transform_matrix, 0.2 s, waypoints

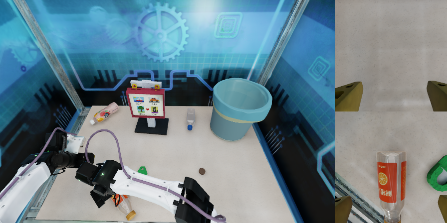R 177 167 126, 21 20 -96, 69 -72 0, 92. L 298 343 133, 49 0 -87, 0 -100 0, 70. Camera -42 -63 807, 69 3 -72, 2 -100 -1
right matrix: 0.687 0.694 0.213 0.177 0.663 -0.720 0.205 0.167 0.296 0.001 -0.955 0.126; gripper: 0.092
left matrix: 0.873 0.001 0.488 0.298 0.001 -1.000 0.001 0.343 0.488 0.000 -0.873 0.133; gripper: 0.070

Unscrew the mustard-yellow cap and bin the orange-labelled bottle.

right matrix: 0.694 0.696 0.181 0.170 0.678 -0.717 0.158 0.164 0.241 0.013 -0.971 0.110; gripper: 0.093
left matrix: 0.874 0.005 0.486 0.298 0.004 -1.000 0.005 0.343 0.486 -0.002 -0.874 0.133; gripper: 0.069
